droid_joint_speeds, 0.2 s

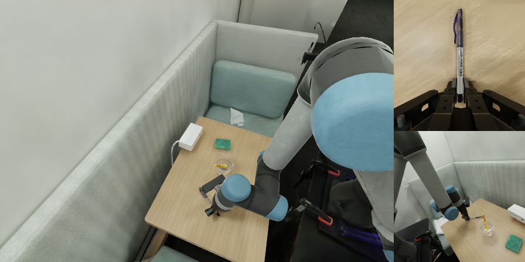R joints -167 -44 133 -185 -95 38, 401 209 24, 12 -6 -99, -42 -91 0, 9. Camera 362 502 817, 31 -58 -75, -85 -53 6

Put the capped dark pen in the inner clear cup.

[0.02, -0.18, 0.04, 0.14, 0.00, 0.02, 1.00]
